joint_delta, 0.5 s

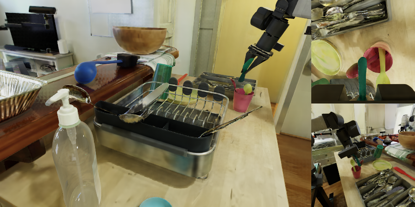R joints -36 110 118 -81 -10 73, 366 -177 179, 34 -4 -94, -90 29 -33, 10. Camera 382 619 380, 37 -82 -44, -91 -42 2

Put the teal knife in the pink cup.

R466475467464425572490
